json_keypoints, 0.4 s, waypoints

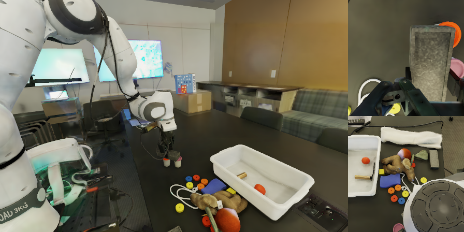R 509 218 119, 1 3 -100, 79 61 3, 46. Camera 277 -432 553, 38 88 -30, 91 -41 -5
{"arm": {"points": [507.4, 214.5, 238.7, 482.7, 197.4, 117.9, 535.4, 237.6, 119.6]}}

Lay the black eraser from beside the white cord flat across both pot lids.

{"arm": {"points": [539.0, 249.8, 222.3, 531.2, 239.5, 102.3, 547.0, 260.5, 102.4]}}
